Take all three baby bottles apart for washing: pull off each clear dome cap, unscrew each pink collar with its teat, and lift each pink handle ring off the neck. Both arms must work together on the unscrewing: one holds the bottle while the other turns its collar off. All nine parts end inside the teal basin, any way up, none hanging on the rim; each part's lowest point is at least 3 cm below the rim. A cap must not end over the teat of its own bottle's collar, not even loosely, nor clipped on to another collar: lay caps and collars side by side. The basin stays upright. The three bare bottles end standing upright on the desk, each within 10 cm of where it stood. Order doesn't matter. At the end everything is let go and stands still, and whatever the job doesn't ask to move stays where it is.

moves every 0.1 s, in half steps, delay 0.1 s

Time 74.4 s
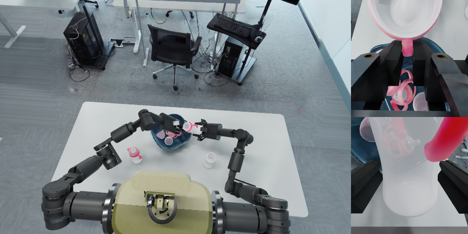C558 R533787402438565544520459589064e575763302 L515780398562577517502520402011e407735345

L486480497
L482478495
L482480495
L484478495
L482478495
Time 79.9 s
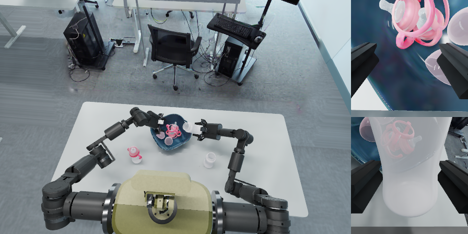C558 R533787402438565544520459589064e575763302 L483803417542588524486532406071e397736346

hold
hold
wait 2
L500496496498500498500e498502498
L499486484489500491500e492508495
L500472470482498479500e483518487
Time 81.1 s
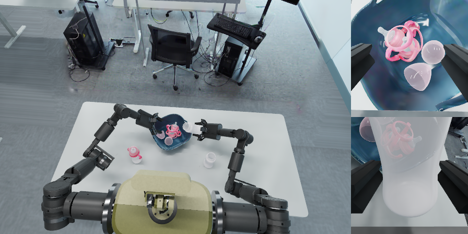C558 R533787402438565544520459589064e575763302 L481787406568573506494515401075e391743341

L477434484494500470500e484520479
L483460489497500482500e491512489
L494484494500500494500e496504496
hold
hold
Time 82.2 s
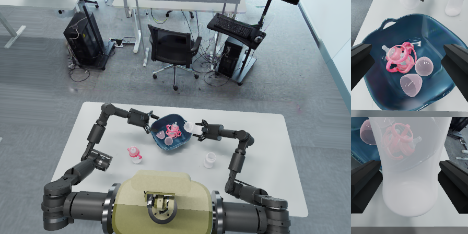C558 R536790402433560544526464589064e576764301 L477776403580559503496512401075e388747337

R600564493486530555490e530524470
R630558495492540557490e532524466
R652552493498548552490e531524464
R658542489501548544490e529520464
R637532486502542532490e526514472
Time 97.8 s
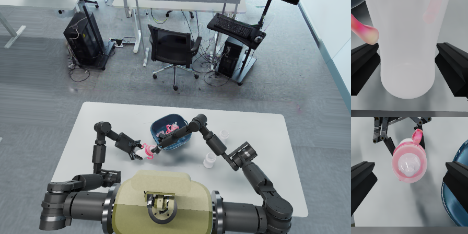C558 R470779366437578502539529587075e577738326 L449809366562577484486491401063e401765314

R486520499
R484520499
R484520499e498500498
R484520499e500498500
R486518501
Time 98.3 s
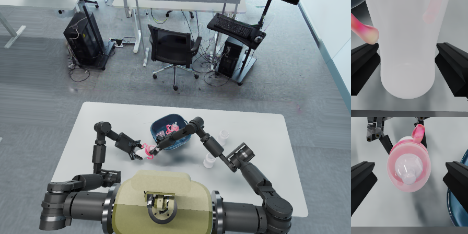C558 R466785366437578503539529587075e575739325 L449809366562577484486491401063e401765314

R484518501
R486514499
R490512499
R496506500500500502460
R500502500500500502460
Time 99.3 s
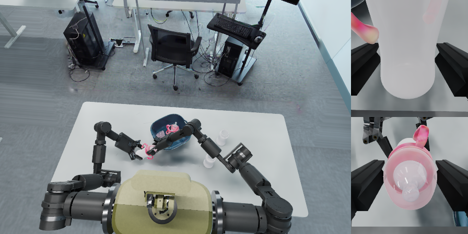C558 R462788366437577502539529588058e573739325 L449809366562577484486491401063e401765314

R516482499
R518480499
R518478501e523488512
R518478501e523486514
R518478501
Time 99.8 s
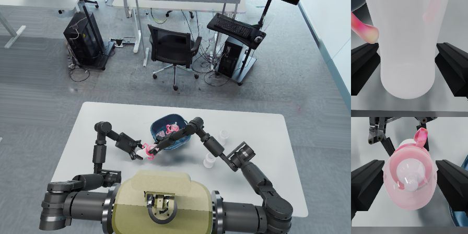C558 R466784366436577502539529588058e577738326 L450808366563576484485491401063e401765314

R518478499
R518478501
R518478501
R518478499
R518480499
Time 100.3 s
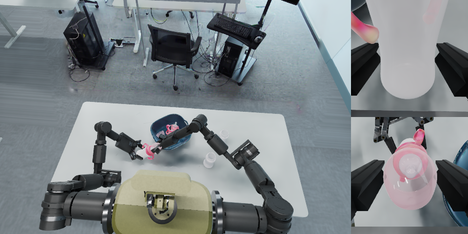C558 R470779365437577502538529588058e581736328 L450808366563576484485491401063e401765314

R518480501
R518478501
R518478499
R520478499
R520478501
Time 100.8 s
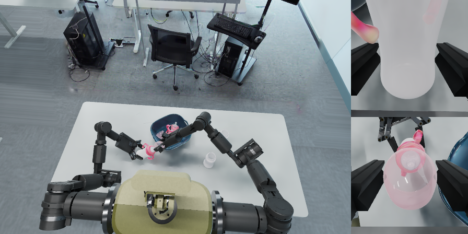C558 R475773365437577502538529588058e584735329 L450808366563576484485491401063e401765314

R510488501
R502496500
hold
hold
R507518518494510498490e502502498
R526568558481536493490e504508496
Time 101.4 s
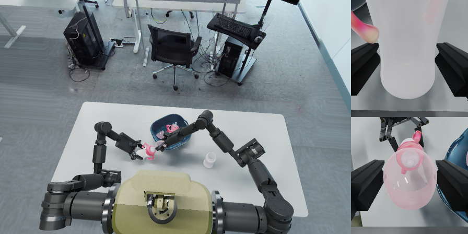C558 R477770365437577502538529588058e586734330 L450808366563576484485491401063e401765314

R557626596469562488490e507516489
R586660602467572482490e507520487
R594656583471566482490e507518489
R568606549481542489490e505512492
R529544518494516496490e502506496
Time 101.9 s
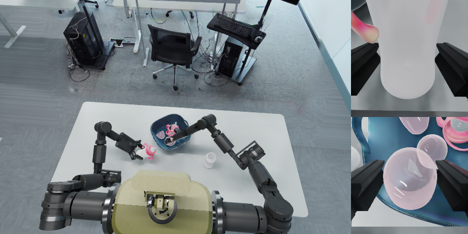C558 R493800386449585512578540548058e587737328 L450808366563576484485491401063e401765314

R506508504
hold
hold
hold
R494508500500500500508
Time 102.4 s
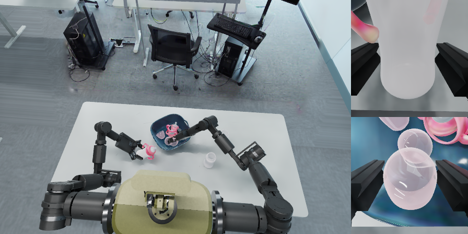C558 R498806389452587513582539541058e588738327 L450808366563576484485491401063e401765314

R490516501
R490514501
R492514503
R492514503
R492514501
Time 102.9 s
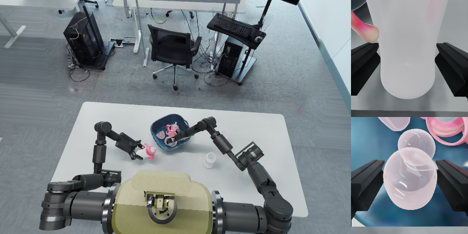C558 R496809389452587513582540541058e586738327 L450808366563576484485491401063e401765314

R494510502
R498504500500500500514
R500500500500500500509
R506488498500500500507
R512478497
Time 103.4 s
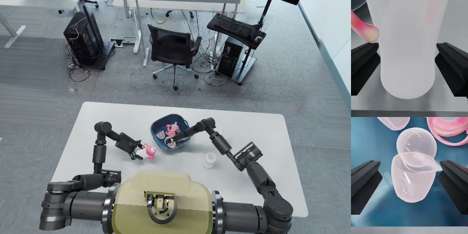C558 R495811389452587513582540541066e585739327 L450808366563576484485491401063e401765314

R514476495
R514478497
R508488499
R504496500
hold
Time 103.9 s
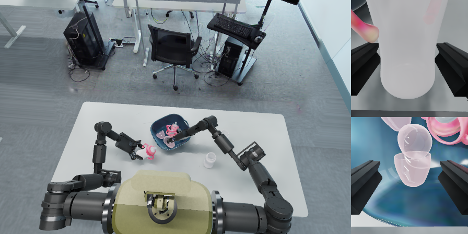C558 R497806389452586513582540541066e588738327 L450808366563576484485491401063e401765314

hold
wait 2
R496498498498502500500e496498502
R488490495496506502500e496496502
R477480492492512507500e496494504
R467472486489516509500e496492506
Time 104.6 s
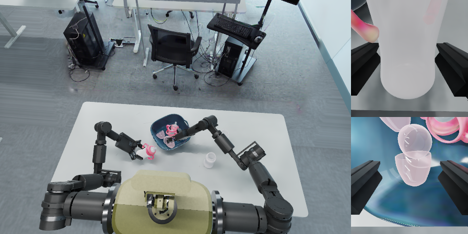C558 R496805388451586513583542536066e588738328 L450808366563576484485491401063e401765314

R458464479485520511500e494488506
R452458473483524511500e492488507
R450456470481526511500e492486507
R447454466479526514500e493486509
R447454460475526514500e493486509
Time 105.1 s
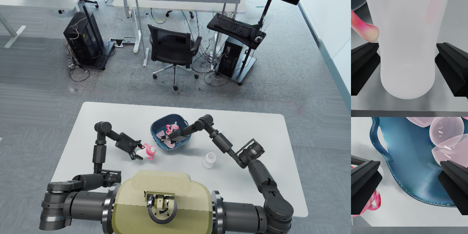C558 R484795381445583511583554509066e587735329 L450808366563576484485491401063e401765314

R451456457475524512500e491484509
R455460457477522510500e493484509
R461464459476522508500e492486507
R467468460478518508500e494488506
R473476466482514505500e496490504
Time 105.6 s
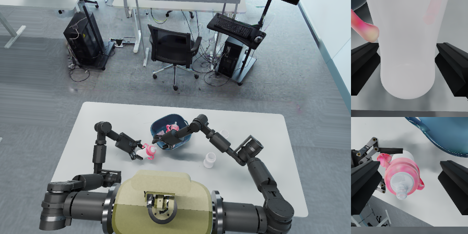C558 R473784371439579505576561477066e585731331 L450808366563576484485491401063e401765314

R480482475486510503500e496492502
R489488485492506503500e498496502
R496496494e500500500
hold
hold
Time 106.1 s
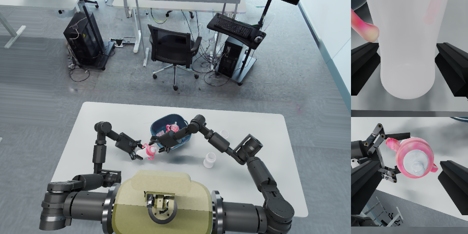C558 R469781365437577502572560466066e584730332 L450808366563576484485491401063e401765314

hold
hold
R498510500502500502511
R496522500502500506511
R494526498502502506509
R492526499
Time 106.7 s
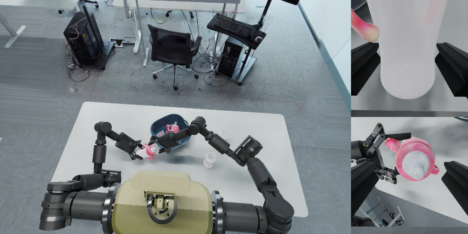C558 R468783366435576504571563467074e585732331 L450808366563576484485491401063e401765314

R486524499
R482522501
R482520499
R482518499
R486514499
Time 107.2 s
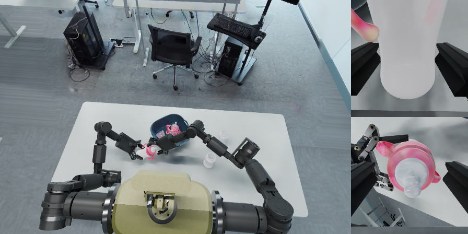C558 R464789366434575505570563466075e583735329 L450808366563576484485491401063e401765314

R490512501
R494506500500500502460
R498502500500500502460
R500500500500500500460
R500500500500500500460
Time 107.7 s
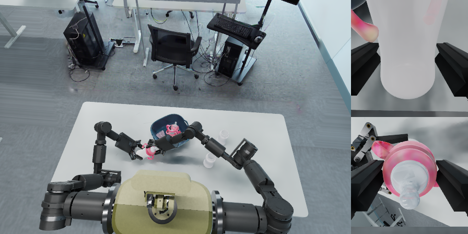C558 R463791366434575505570564466059e581736328 L450808366563576484486491401063e401765314

R500500500500500500460
R500500500500500500460
R500500500532464498490
R500500500564428495490
R500498500570420495490
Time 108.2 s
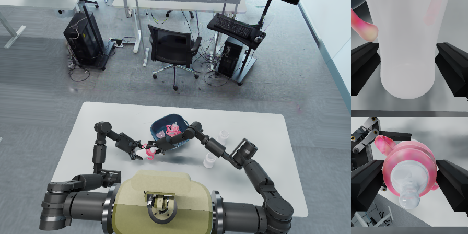C558 R462791366434575505574566493059e581735328 L450808365562576484485491402063e401765314

R502498500570420495490
R500500500570420495490
R500500500570420497490
R502498500572420497490
R502498500570420495490
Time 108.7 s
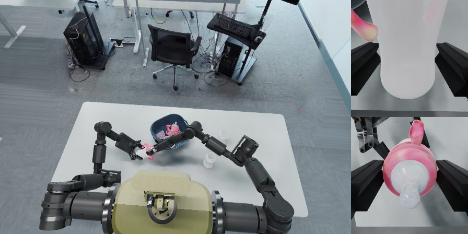C558 R462791365433575504550541576059e582732330 L450808365563576484485491402063e401765314

R502498500570420495490
R502498502570422497490
R508494501552444496490
R512488499530466498490
R516482499524472498490
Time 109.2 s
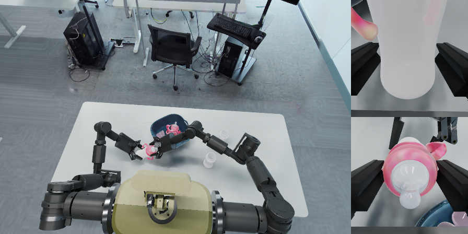C558 R463790365433575504486482597059e584729332 L449809365562576484486490401063e401765314

R520480501524474498490
R520478501514484499490
R518478501
R518478501
R520480499
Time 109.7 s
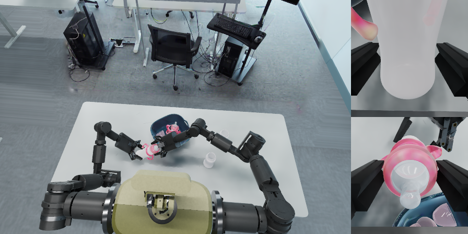C558 R468785365434575504468468589059e590726334 L449809365562576484486490401063e401765314

R520480499
R520478501
R520478501
R518478501
R518478501
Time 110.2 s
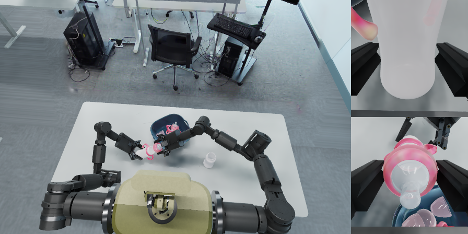C558 R473779365434575504468468589059e595724335 L449809365562576484486490401063e401765314

R520480499
R512488499
R504496502
hold
hold
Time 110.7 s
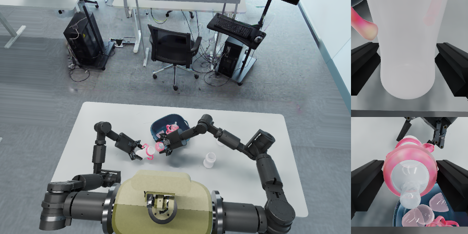C558 R476776365434575504468468589059e598722335 L449809365562576484486490401063e401765314

hold
R502504506498504500490e500502500
R512518523492516499490e500502500
R523534544482530495490e498502498
R537550564473544494490e496504498
R549562573469552492490e496506498
R560570576467558490490e496506498
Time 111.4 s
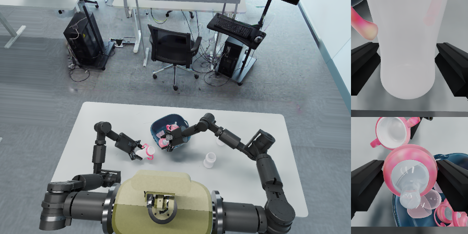C558 R481782374437577508488481597059e598722335 L449809365562576484486490401063e401765314

R569574573467560490490e496506498
R573574567469560492490e500506498
R572568557473556494490e500506498
R565558545477548494490e500506498
R550544532484536495490e498504498
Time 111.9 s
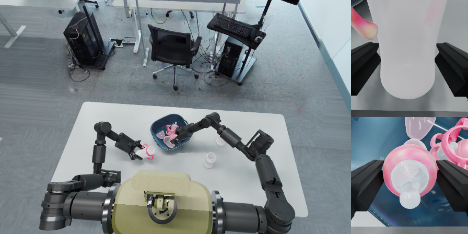C558 R501802393451586516546510588059e597724334 L449809365562576484486490401063e401765314

R531528518490522497490e500502500
R510510505496508498490e500500500
hold
hold
hold
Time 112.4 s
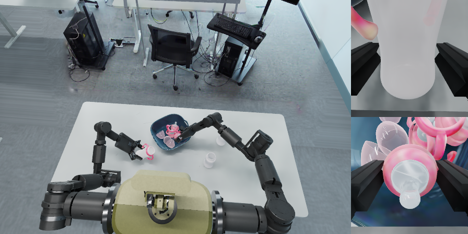C558 R506807397455588517558514581059e596724334 L449809365562576484486490401063e401765314

hold
R496506500500500500508
R494512502
R494514502
R494512502
R496504500500500500514
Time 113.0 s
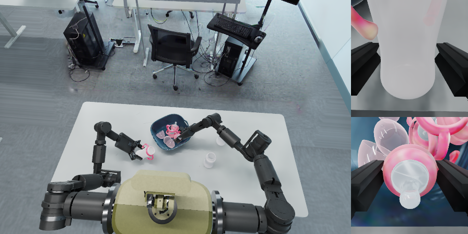C558 R506809397455588517558514580059e595725334 L449809365562576484486490401063e401765314

R500500500500500502509
R506488498500500500506
R510478495
R514474497
R514476497
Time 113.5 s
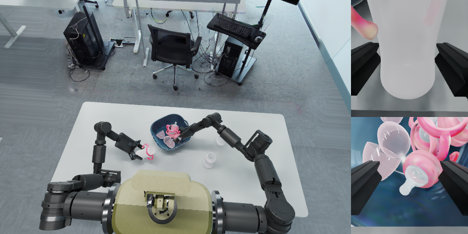C558 R506808397455588517557514581067e596724334 L449809365562576484486490401063e401765314

R508486497
R504496500
hold
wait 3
R489496491498500502500e502504498
R467486464495502508500e504512494
